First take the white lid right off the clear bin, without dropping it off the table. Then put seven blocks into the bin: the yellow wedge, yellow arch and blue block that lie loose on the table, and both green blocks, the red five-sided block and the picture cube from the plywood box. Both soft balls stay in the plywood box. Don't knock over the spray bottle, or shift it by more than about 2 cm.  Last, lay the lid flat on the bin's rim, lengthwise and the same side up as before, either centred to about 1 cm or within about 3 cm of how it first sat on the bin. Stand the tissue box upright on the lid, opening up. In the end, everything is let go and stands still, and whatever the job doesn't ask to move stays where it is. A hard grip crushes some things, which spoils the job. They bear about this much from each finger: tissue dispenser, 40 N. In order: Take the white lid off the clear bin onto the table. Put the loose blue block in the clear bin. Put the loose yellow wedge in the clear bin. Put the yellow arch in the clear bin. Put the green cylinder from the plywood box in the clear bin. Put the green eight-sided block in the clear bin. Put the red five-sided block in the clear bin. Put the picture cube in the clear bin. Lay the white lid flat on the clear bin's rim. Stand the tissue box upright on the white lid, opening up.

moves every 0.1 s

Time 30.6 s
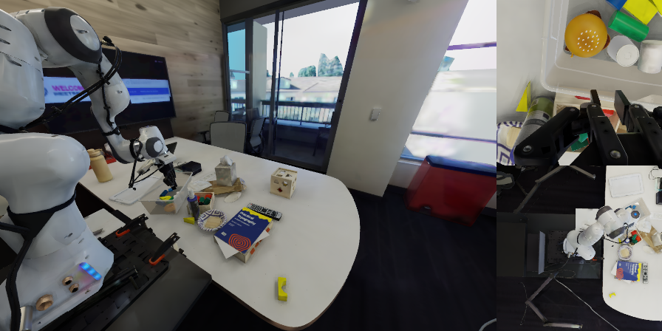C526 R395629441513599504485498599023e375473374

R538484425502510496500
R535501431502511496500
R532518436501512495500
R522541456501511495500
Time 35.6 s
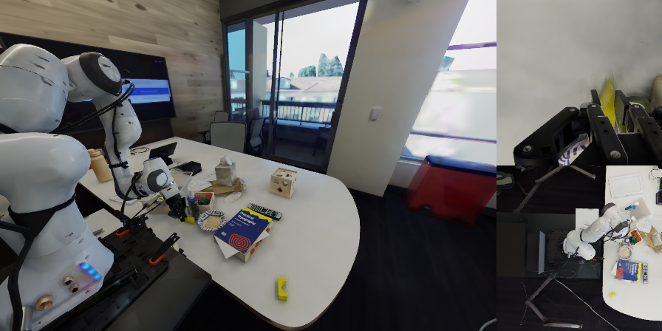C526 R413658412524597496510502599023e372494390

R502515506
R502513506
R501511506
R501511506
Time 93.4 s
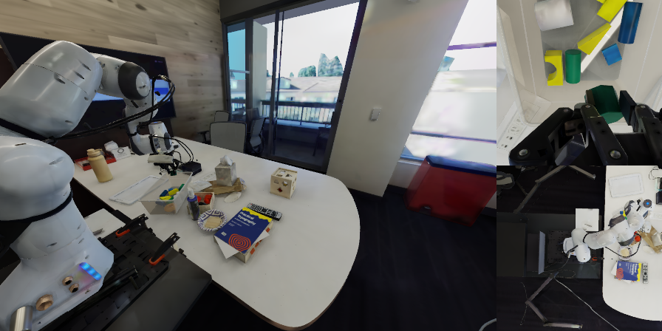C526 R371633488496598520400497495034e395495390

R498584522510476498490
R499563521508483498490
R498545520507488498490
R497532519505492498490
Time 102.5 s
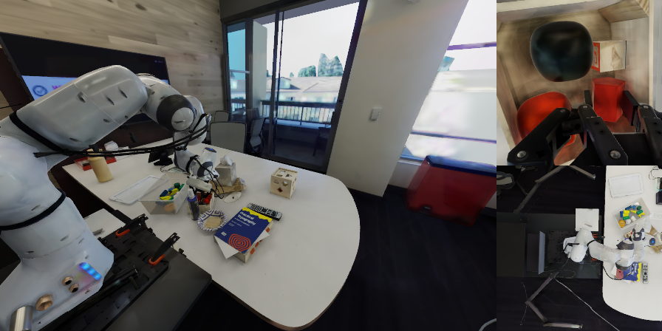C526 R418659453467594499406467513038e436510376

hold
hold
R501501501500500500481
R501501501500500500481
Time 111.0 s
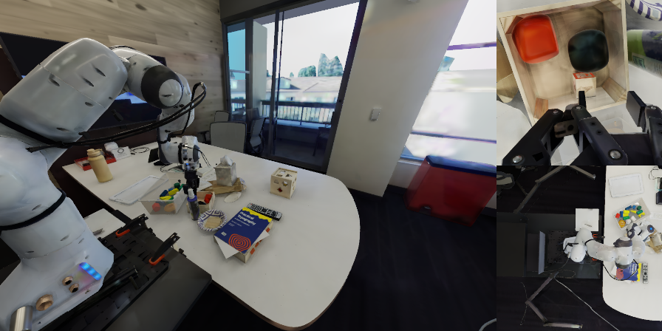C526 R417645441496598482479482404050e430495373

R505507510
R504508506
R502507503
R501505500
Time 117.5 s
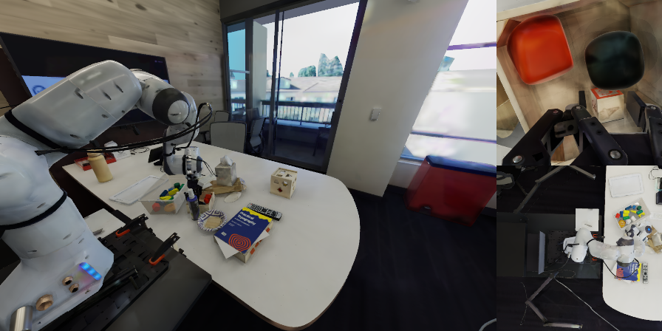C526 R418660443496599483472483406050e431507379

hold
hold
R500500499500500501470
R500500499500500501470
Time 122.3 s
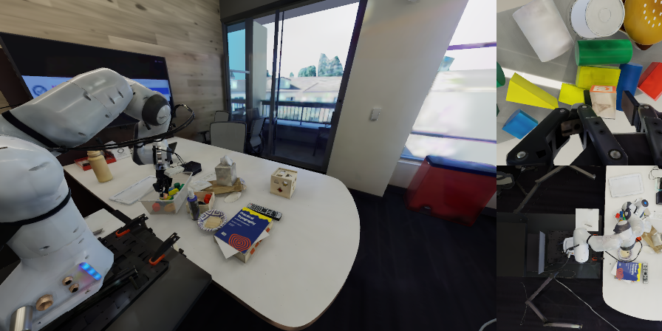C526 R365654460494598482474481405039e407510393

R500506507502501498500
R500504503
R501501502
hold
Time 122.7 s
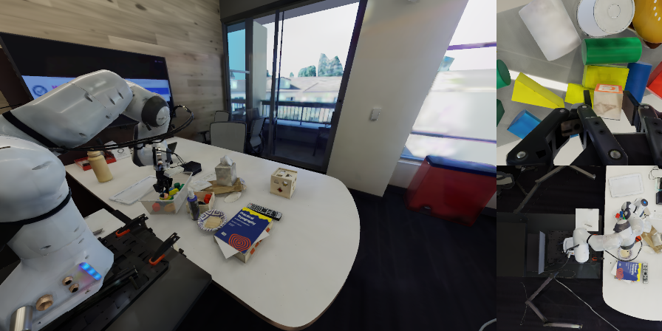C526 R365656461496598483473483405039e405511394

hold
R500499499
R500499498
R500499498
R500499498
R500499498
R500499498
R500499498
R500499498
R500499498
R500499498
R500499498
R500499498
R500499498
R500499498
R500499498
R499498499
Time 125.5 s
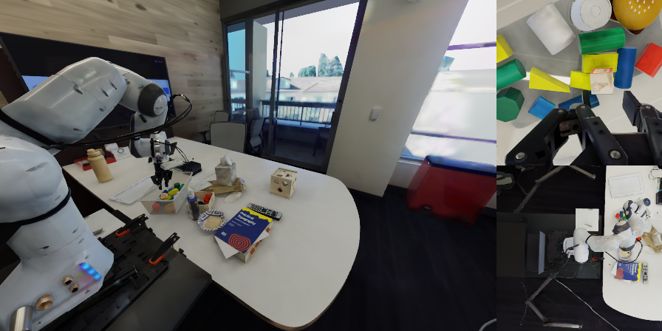C526 R365641464493599487457485411047e406501390

R477449495500538495519
R461457497500540495509
R441469502501540495500
R427478506501540495500
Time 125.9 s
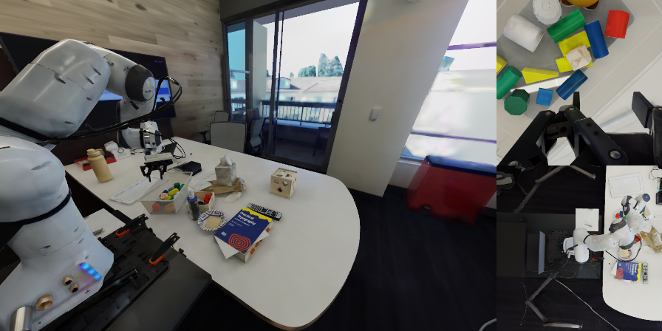C526 R353628464492599490426487434061e399491387

R422486509502540494500
R423491512502541494500
R433501516502542494500
R440509519502542495500
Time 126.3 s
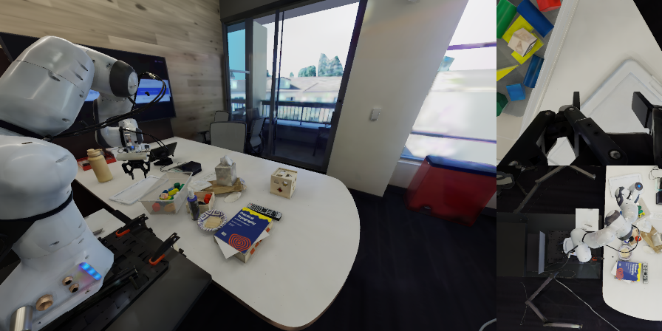C526 R330625464494600493406492468061e384489388

R453524519503543495500
R461538518503543495500
R472554516502541496500
R479566514502540496500
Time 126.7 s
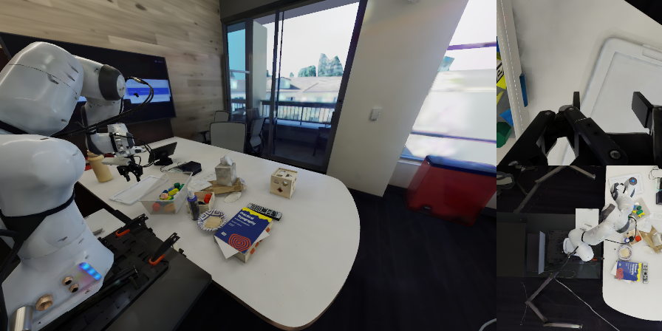C526 R320633465498600498400498509061e372494390

R486563514502533497500
R491556514502527497500
R492538513501517498500
R493522513501510499500
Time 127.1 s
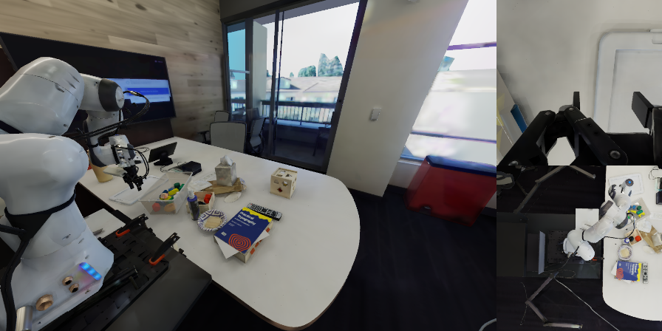C526 R319647466500600499405500533061e366503393

R493511512501506499500
R493506511501504499500
R493506508
R493507506
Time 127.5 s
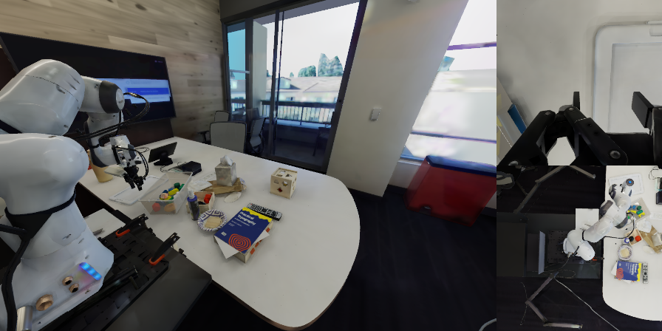C526 R319648468500600500407500536061e365504394

R494507504
R496506503
R499504502
R501501501
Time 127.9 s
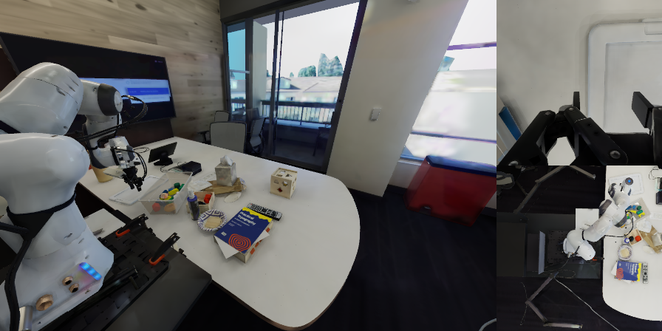C526 R317650469500600500407500537061e362507394

R503499500
R503498498
R502498498
R501498497
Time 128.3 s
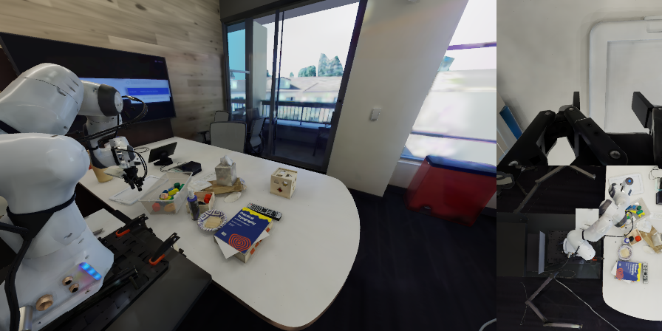C526 R317650469501600500407501537061e362507394

R501498498
R500498498
R500498498
R500498498
R500498498
R500498498
R500498498
R500498498
R500498498
R501499498
R501499498
R501500498
R501500498
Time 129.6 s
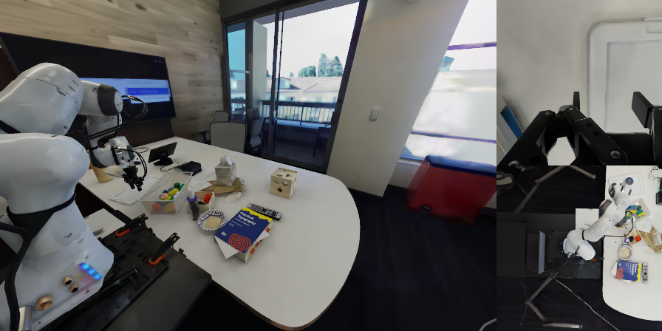C526 R317650469501600499407501537061e362507394

hold
hold
hold
hold
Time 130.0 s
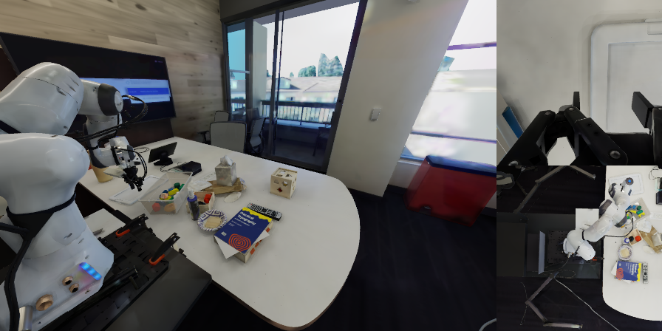C526 R318649469501600499407501537061e363507394

hold
R503503512
R506505524500499501500
R511509537
R513514547500498501500
R510518546
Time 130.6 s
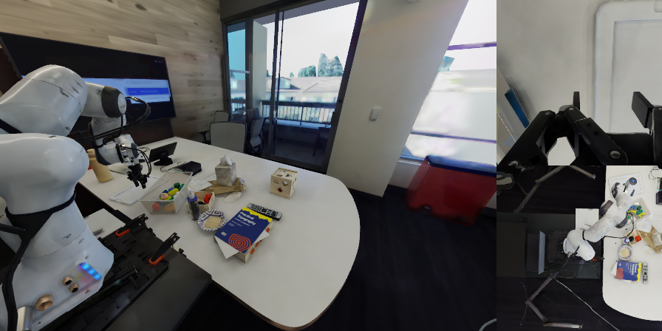C526 R322648476501600499407501536061e365509395

R506525543500498501500
R502529537
R500528532
R498529526
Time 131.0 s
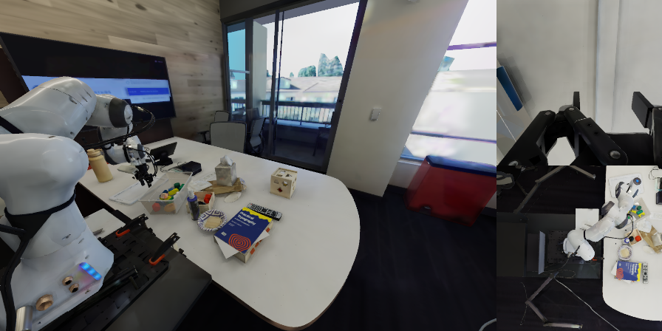C526 R325653484501600499407501536061e366518397

R498527522
R498525518
R498522515
R497520512
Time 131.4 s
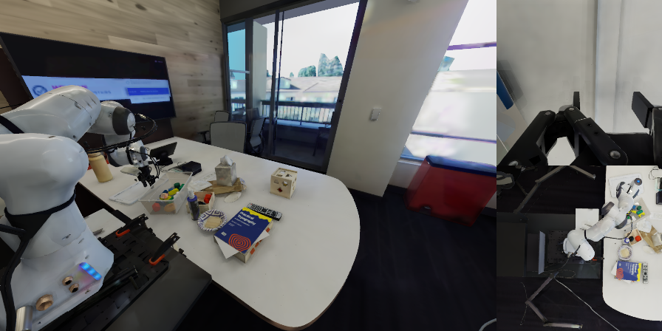C526 R325658487501600499407501536061e366525398

R497519509
R497519507
R498519505
R498516505
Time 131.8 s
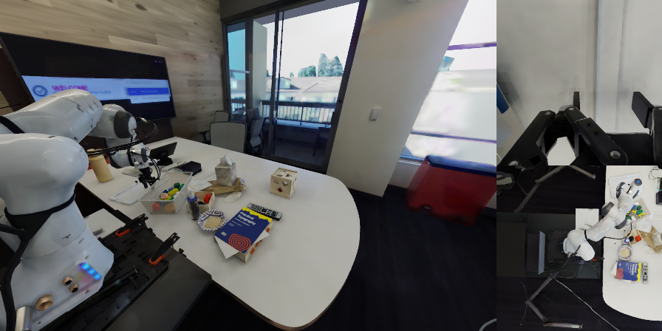C526 R326660487500600499407501536061e365527399

R498513506
R497510507
R497509507
R497509507
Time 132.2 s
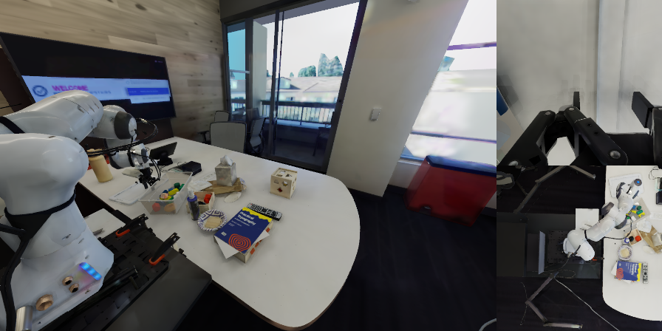C526 R326661487500600499407501536061e365529399

R497509506
R497508506
R498505506
R498501505
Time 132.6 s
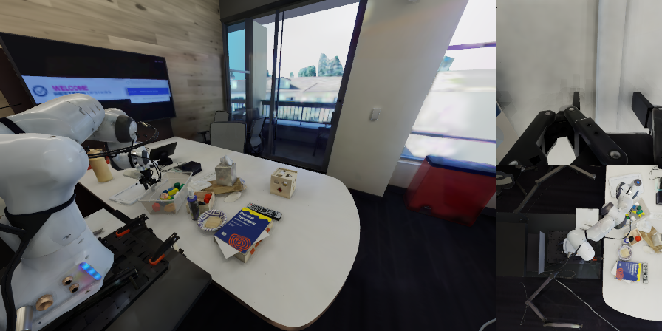C526 R325664488500600499406500535061e365531399

R499499504
R501498502
R502498501
R503499499
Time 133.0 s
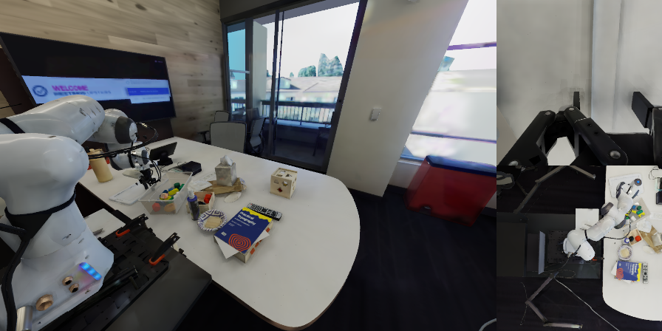C526 R324664489500600499406500535061e365532399

R503499499
R502500498
R501499498
R501499498
R500499498
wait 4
R501499499
hold
hold
hold
R500499499500499500460
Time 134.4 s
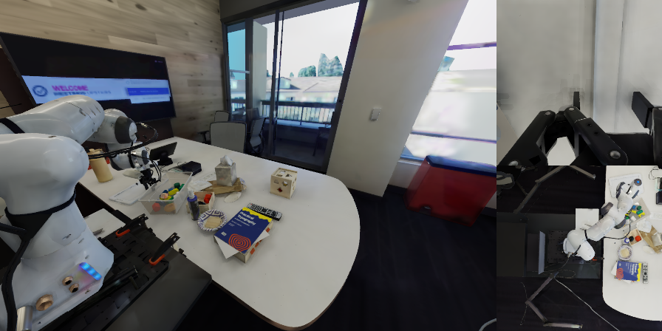C526 R325664489500600499406500535059e364532399

R500498499500499500460
R500499500500499500460
R500499500501499500460
R501500500501500500470
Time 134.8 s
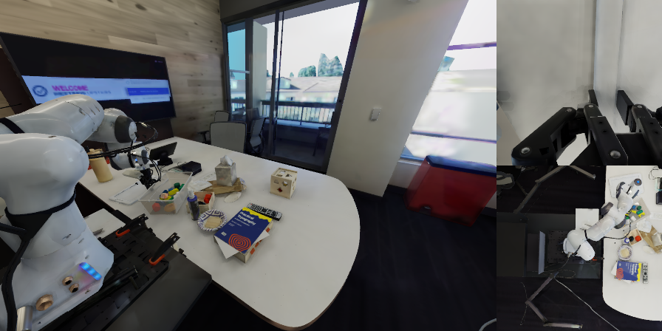C526 R325663489500600499406501534026e364532399

R501501500501500500480
R500501501501500500486
R500501501501500500486
R499501502501500500486
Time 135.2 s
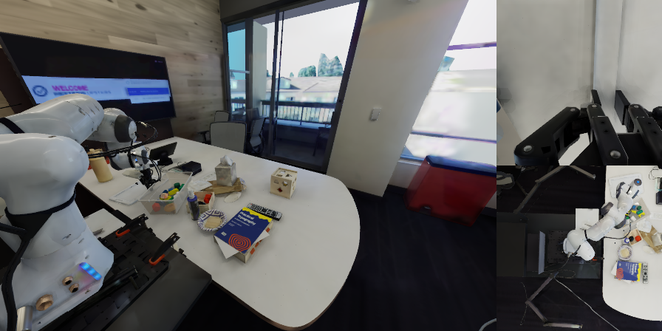C526 R325663488500600499406501534023e364531399

hold
hold
hold
hold
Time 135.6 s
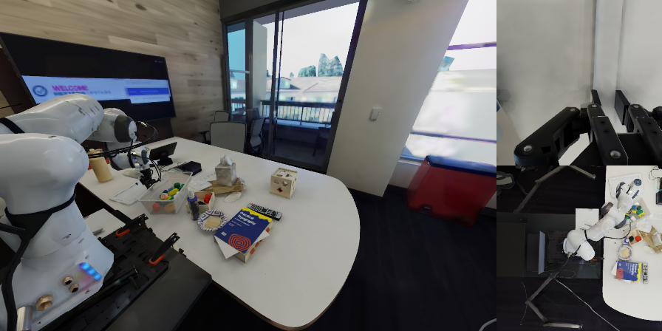C526 R325663489500600500406500534023e364531399

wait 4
R500487501
R500474501500499500490
R501450500500497500490
R501429498499495500490
R504413494498493500490
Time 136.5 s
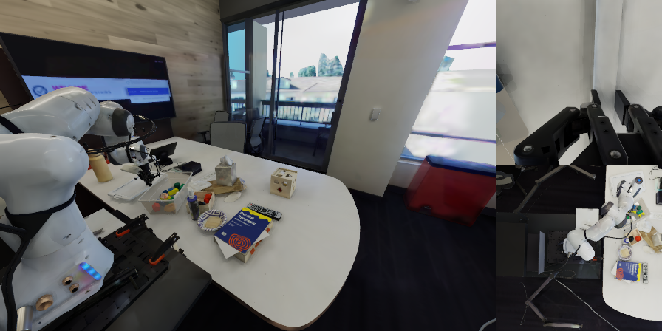C526 R324652492500600503405499532023e365523398

R507404489497492500490
R523408479496491500490
R538416472495489500490
R560442462495489500490
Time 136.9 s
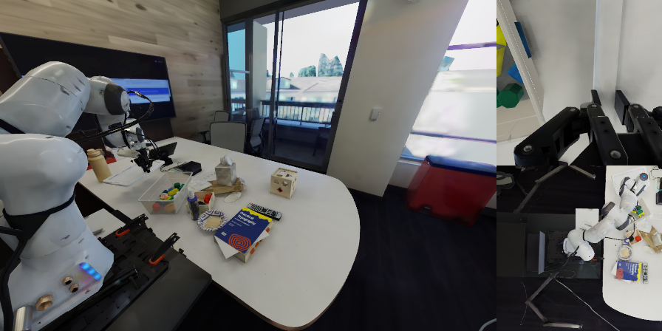C526 R329627492501600504403500525023e370504394

R576465456495489500490
R584487453496490501490
R583499454497490502490
R579504456499490502490
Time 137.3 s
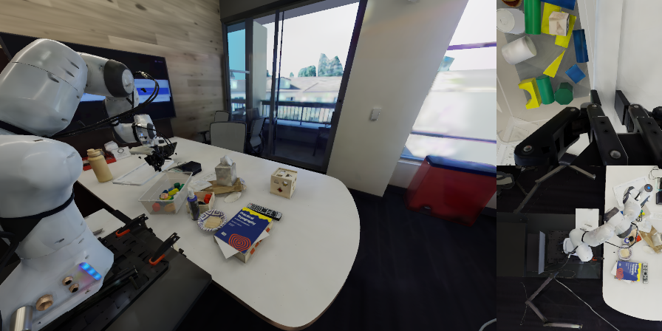C526 R355623482502600500401502517023e383490389

R576504459499490502490
R574503462500490502490
R574501464500490501490
R570502468501490501490
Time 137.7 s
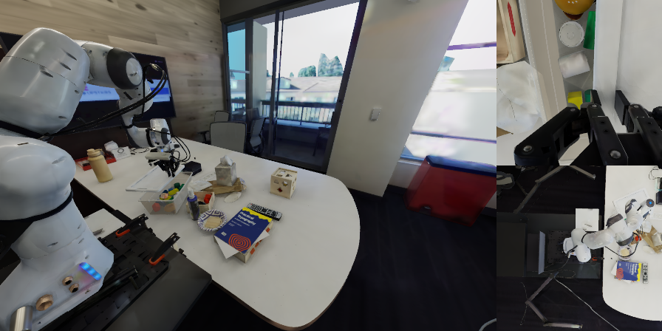C526 R380627472501600499400501509023e394485384

R567505470501490501490
R547511478501492501490
R530516486501494501490
R511511494501495501490
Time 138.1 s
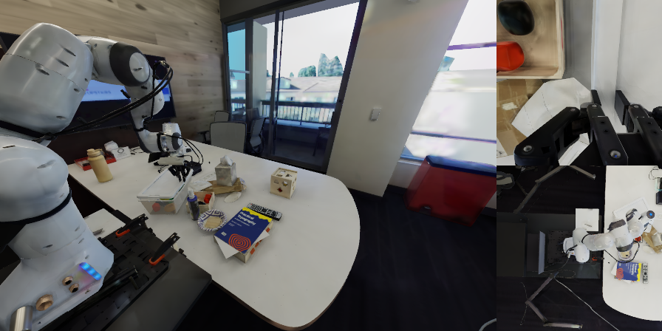C526 R397631464501600499400501504023e402484382

R499506501501496501490
R495502505501497501490
R495500507501497501490
R495499507501497501490
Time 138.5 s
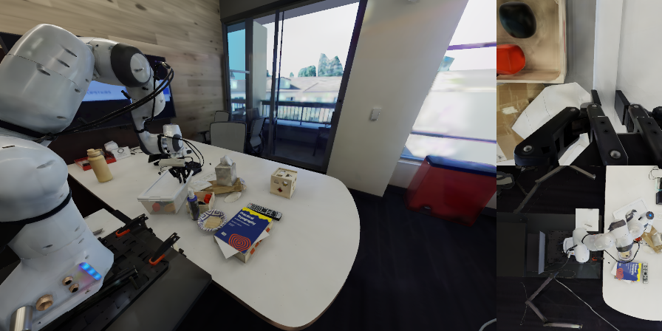C526 R398633463501600498400501503023e402485382

R495499507501497501490
R496500507
R497500506
R500500505
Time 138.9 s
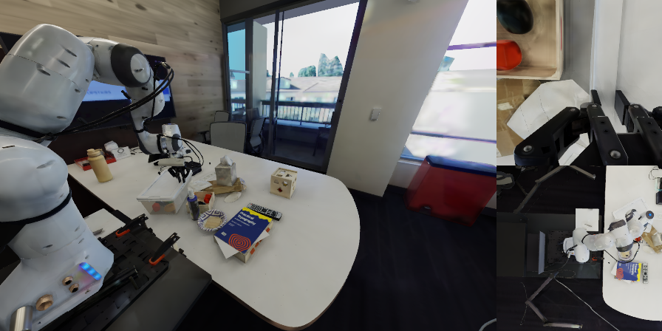C526 R396632464501600499400501501023e402485382

R501501504
R502501502
R501502501
hold
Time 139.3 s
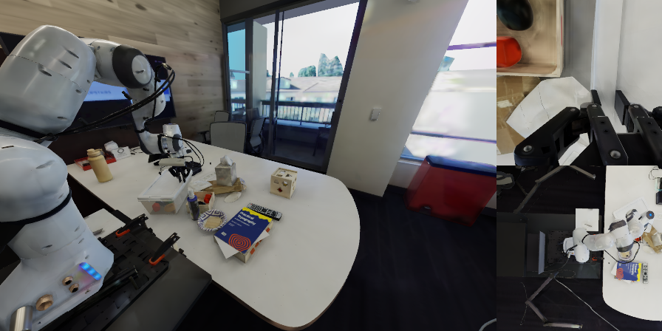C526 R396632465500600500400500501023e403485382

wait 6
R501502499
R501505500
R501507500
R501509500
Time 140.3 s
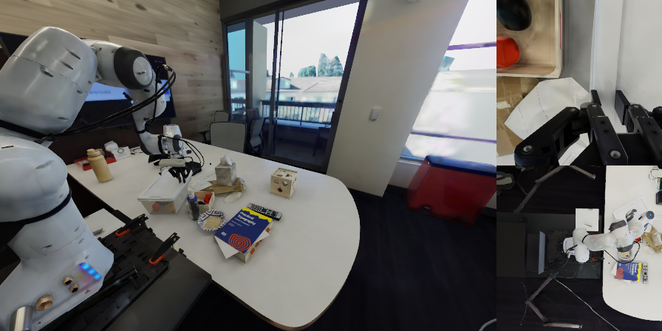C526 R396633465500600499400500501023e403486383

R501510500
R501510500
R502508501
R502506502
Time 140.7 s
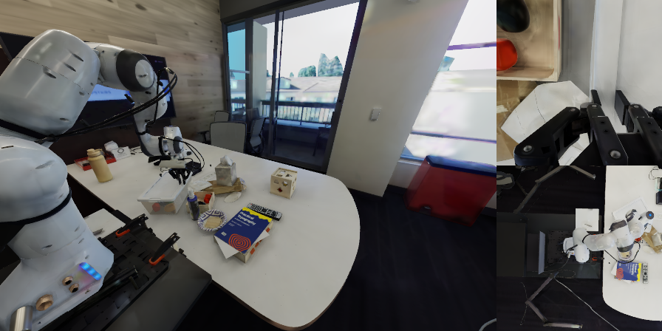C526 R396636464499600498400499500023e404487384

R502504502
R502503502
R502502502
R502502501
R502502502
R501501501
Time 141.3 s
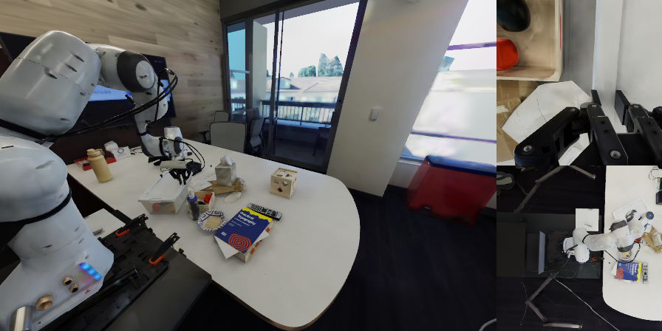C526 R397636464500600499400500501023e404488384

hold
hold
hold
hold
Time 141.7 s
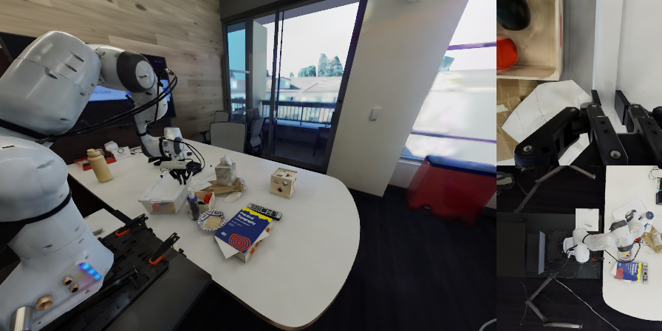C526 R396636465500600499400500500023e403488384

hold
hold
hold
hold
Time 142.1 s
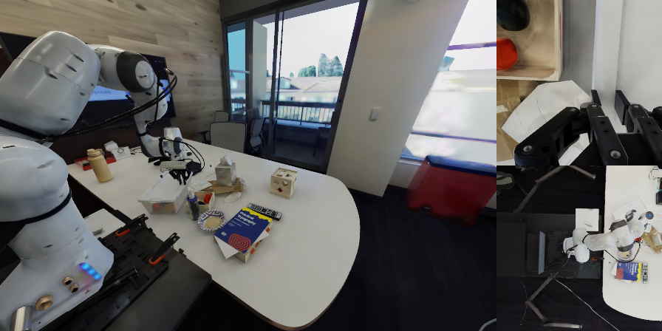C526 R396637465500600499400500501023e403488384

hold
hold
R500499500500500500514
R500499500500500500514
R500499500500500500514
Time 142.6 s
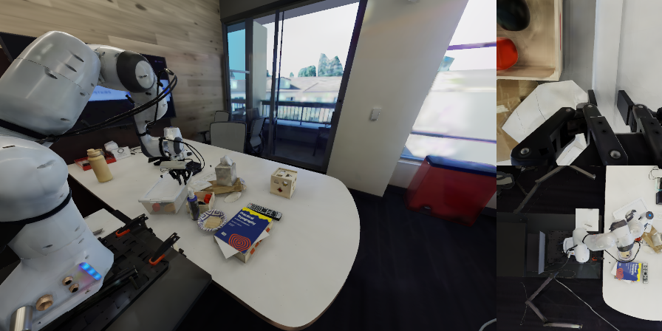C526 R396637465500600499400500501034e403488384

R500499499500500500506
hold
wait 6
R502489500500500500508
R504478501500500500508
